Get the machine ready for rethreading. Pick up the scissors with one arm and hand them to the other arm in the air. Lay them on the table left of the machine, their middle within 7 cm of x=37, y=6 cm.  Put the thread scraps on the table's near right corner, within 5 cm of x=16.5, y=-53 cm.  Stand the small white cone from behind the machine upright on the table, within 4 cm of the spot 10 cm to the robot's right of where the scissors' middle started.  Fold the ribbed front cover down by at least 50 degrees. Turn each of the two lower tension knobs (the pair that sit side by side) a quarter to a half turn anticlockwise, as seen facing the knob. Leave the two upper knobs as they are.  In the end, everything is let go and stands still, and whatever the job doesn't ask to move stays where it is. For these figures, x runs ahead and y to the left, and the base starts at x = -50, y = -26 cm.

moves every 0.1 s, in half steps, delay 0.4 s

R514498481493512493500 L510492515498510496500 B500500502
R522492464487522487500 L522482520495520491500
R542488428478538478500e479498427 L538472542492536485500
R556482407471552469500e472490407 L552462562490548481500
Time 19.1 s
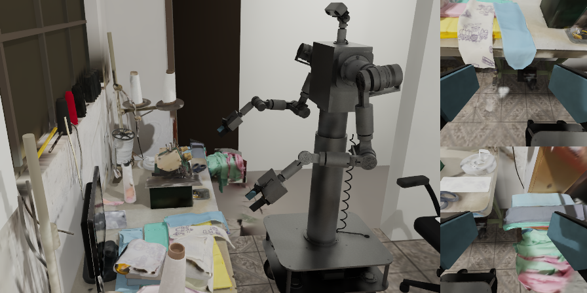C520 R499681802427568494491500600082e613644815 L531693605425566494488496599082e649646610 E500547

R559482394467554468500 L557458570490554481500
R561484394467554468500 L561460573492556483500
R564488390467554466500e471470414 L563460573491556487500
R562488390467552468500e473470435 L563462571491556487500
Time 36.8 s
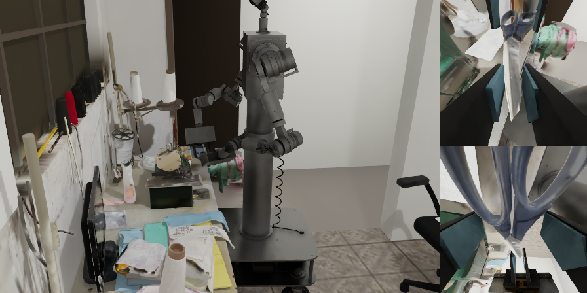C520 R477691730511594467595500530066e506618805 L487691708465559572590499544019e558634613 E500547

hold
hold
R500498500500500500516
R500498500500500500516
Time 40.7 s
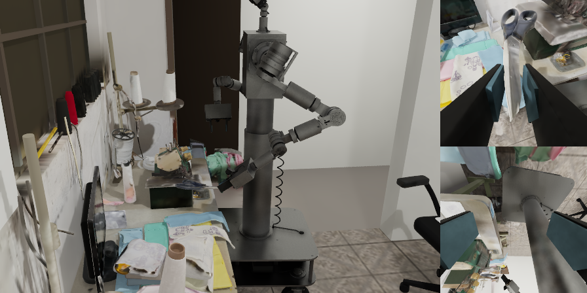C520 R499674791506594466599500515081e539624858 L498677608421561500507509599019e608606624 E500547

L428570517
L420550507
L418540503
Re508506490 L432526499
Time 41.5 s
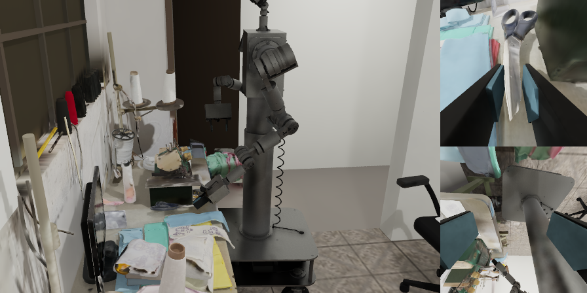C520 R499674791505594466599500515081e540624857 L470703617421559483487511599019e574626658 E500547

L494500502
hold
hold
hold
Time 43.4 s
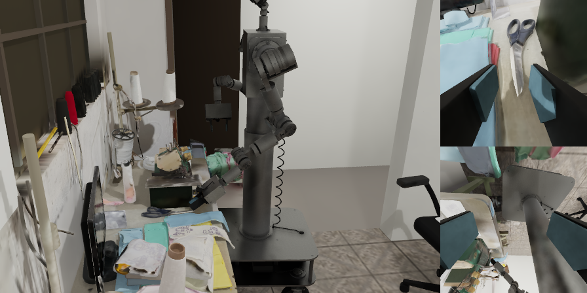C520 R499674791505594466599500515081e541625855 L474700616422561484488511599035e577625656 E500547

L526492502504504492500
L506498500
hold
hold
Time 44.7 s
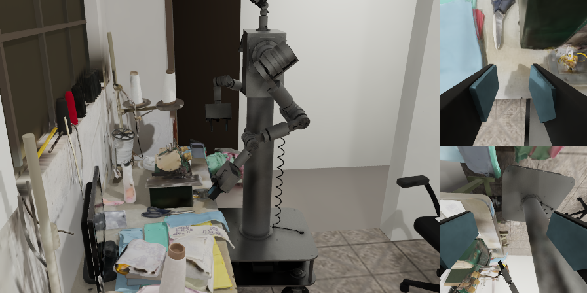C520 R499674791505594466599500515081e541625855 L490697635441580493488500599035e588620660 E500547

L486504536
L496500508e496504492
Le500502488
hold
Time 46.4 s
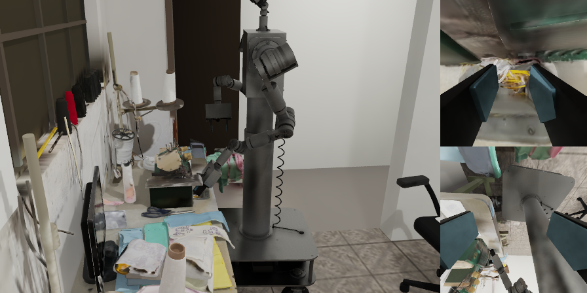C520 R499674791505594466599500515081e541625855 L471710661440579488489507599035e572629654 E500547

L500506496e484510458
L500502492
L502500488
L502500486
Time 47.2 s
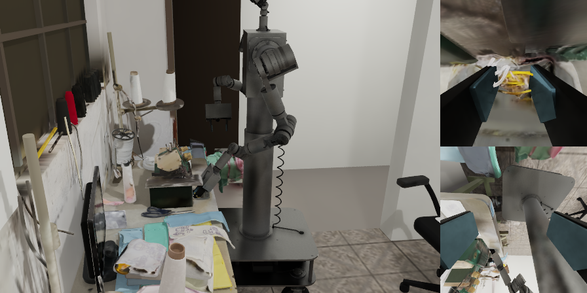C520 R499674791505594466599500515081e541625855 L471713659439579488489507599035e567632642 E500547

L500492498
L500488506510500502500
L500488512518500502500e504500468
L500494510510500500500e496500474
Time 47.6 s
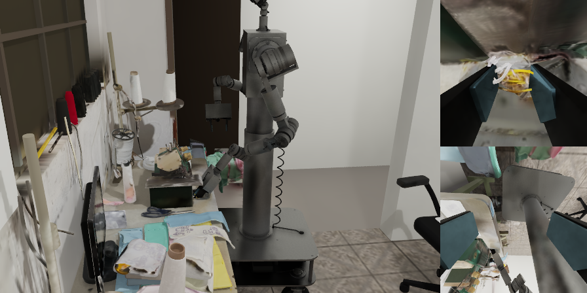C520 R499674791505594466599500515081e541625855 L471713657439579488490507599035e567633637 E500547

L498498506
L500500504
hold
hold
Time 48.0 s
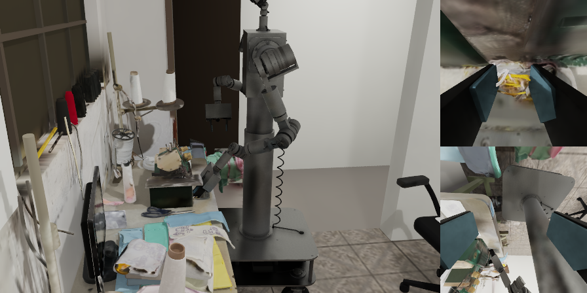C520 R499674791505594466599500515081e541625855 L471711658439579494490500599035e567633635 E500547

hold
L500500498500500500521
L500500500500500500521
L500498500500500500508
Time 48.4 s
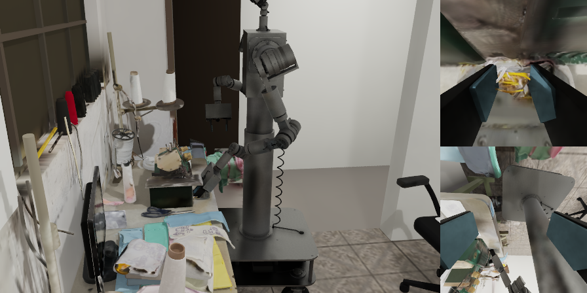C520 R499674791505594466599500515081e541625855 L471711659439579494490500599035e567633634 E500547

hold
hold
hold
L500506500
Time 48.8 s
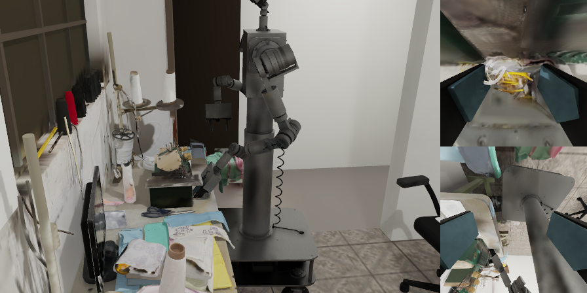C520 R499674791505594466599500515081e541625855 L471711659439579494490500599056e567633634 E500547

L500516500
L500518500
L500516500
L500516500
L500518500
L498510498
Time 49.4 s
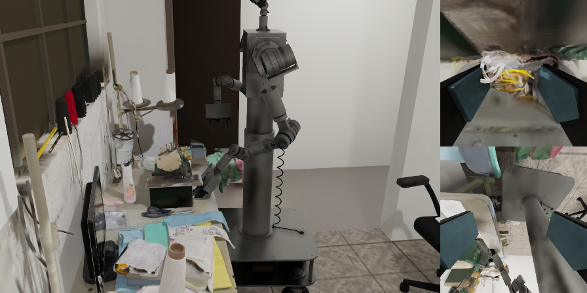C520 R499674791505594466599500515081e541625855 L471714659439579494490500599056e566633634 E500547

Le494500492
hold
hold
hold
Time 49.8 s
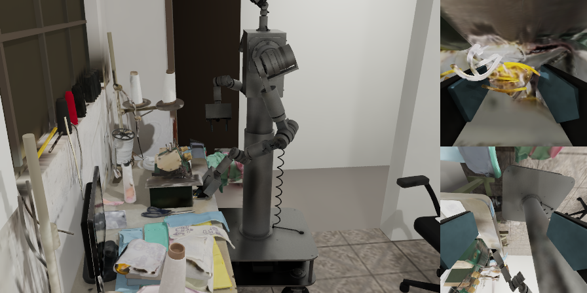C520 R499674791505594466599500515081e541625855 L471717659439579494490500599056e565633634 E500547

hold
L500498500500500500495
L500498500500500500495
L500500502500500500494
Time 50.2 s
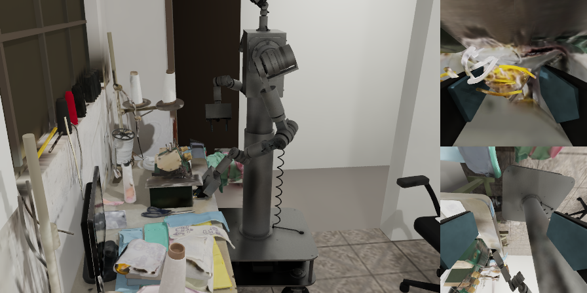C520 R499674791505594466599500515081e541625855 L471717660439579494490499599056e564633634 E500547

L500500500500500500494
L500498500500500500494
L500498500500500500494
L500500500500500500494
L500500500500500500494
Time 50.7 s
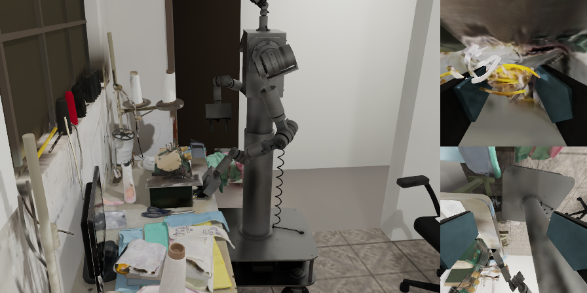C520 R499674791505594466599500515081e541625855 L471717660439579494490499599048e564633634 E500547

L500498500500500500494
L500498500500500500494
L500500500500500500494
L500500500500500500494
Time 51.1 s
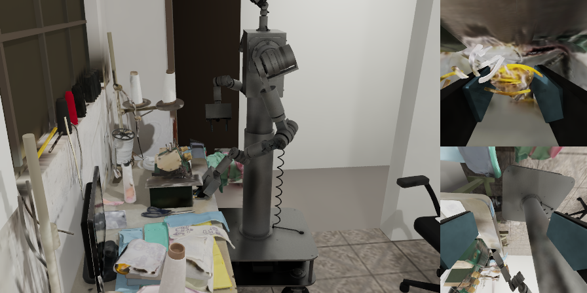C520 R499674791505594466599500515081e541625855 L471717660439579494490499599040e564633634 E500547

L502498500500500500494
L500498500500500500495
L500500500500500500507
L506498500500500494500
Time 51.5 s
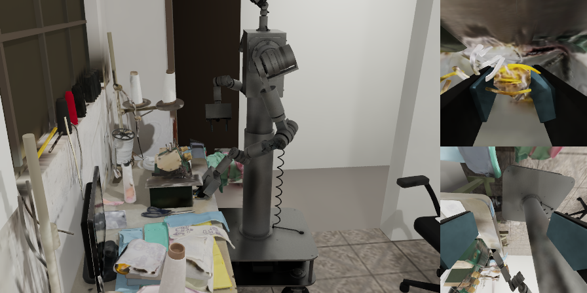C520 R499674791505594466599500515081e541625855 L471717660439579494490499599035e564633634 E500547

L514496502502500486500
L516490504502500484500
L516486502502500484500
L510482502502500492500
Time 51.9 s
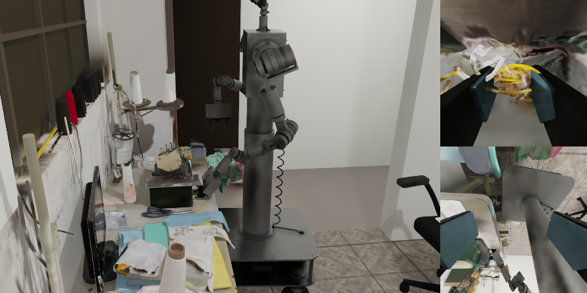C520 R499674791505594466599500515081e541625855 L472717660441580494489500599035e564633634 E500547

L504478502
L504470502
L504462502
L514454504500504502500
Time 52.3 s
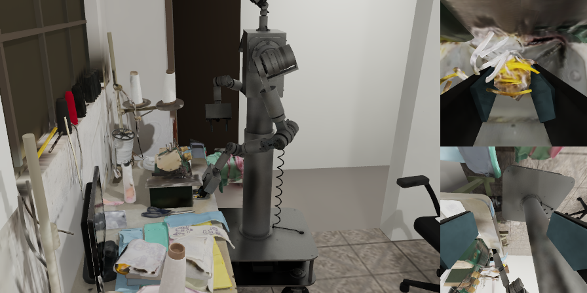C520 R499674791505594466599500515081e541625855 L474714660449586495489499599035e564633633 E500547

L522448506500508504500
L532454512500516506500
L538460518500522508500
L536474516500516506500
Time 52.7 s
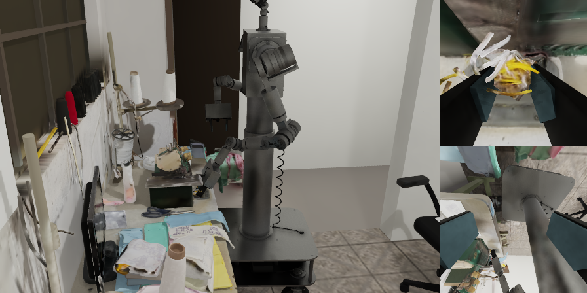C520 R499674791505594466599500515081e541625855 L475706660448585496490499600035e567633631 E500547

L528484512500510504500
L514492506500506502500
L506498502
hold
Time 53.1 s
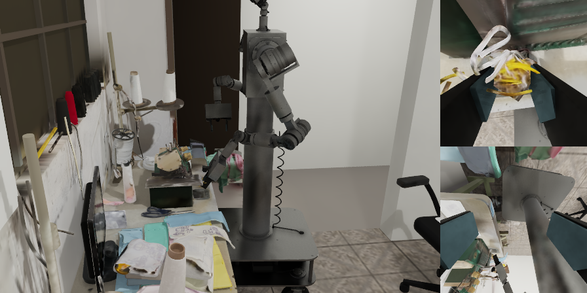C520 R499674791505594466599500515081e541625855 L482698663444583501502500600035e574631627 E500547

hold
hold
L500498522500510502500
L498496546502520506500
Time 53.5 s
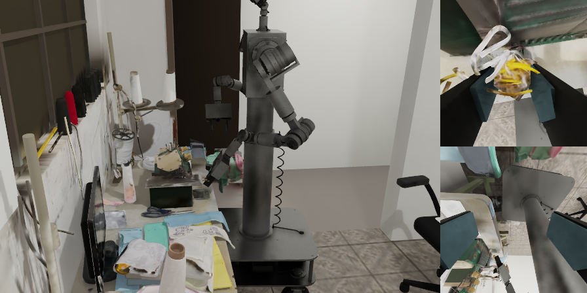C520 R499674791505594466599500515081e541625855 L484697664443582503504500600035e576630625 E500547

L495494580502536508500
L495492604502548510500
L491492614504550510500
L489494618504550508500
L483496618504548508500
L479496618504546508500e438510535
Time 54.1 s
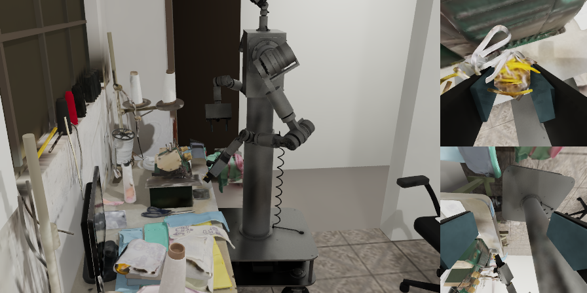C520 R499674791505594466599500515081e541625855 L484696680441579519530499596034e571631624 E500547

L477496618504544506500e437508549
L477496618506540504500
L475496618506540504500
L475496618504542506500e407490555
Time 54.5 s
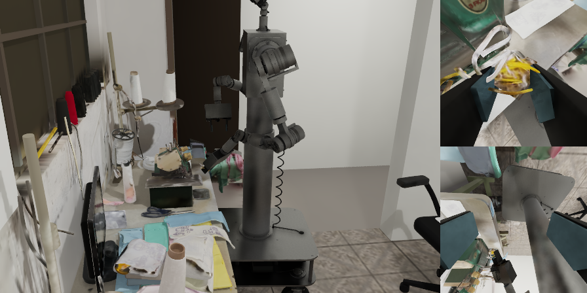C520 R499674791505594466599500515081e541625855 L481696705448575542563500578034e557633626 E500547

L473498616504540506500e417484571
L475500618506536504507
L475512614504522504500
L477524610500510504500
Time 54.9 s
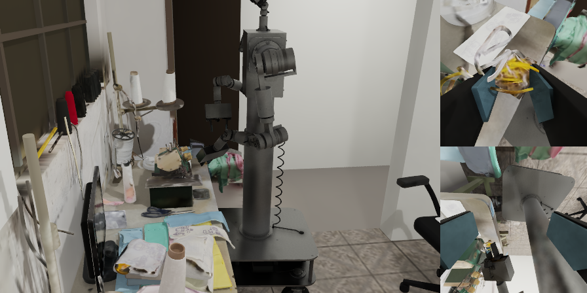C520 R499674791505594466599500515081e541625855 L477696730462572559584499554032e539633636 E500547

L487530588500504500507e485456622
L500500500
L500500500500500500500
L500514514498502502508
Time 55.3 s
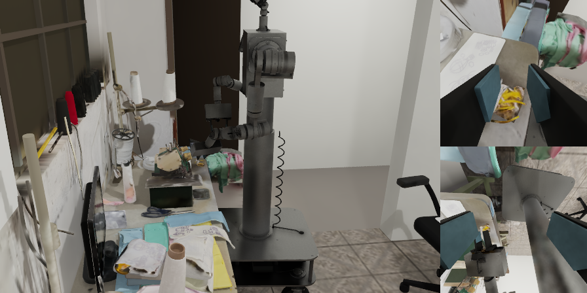C520 R499674791505594466599500515081e541625855 L473699752472569566592500539030e526629650 E500547

L500496518
hold
hold
hold
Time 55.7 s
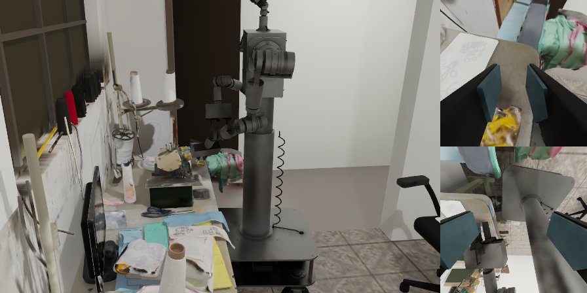C520 R499674791505594466599500515081e541625855 L472701760473568568593500537027e525625661 E500547

L502490486498500498540
L504480472496498496540
L510470448492500496528
L517466426490500496509
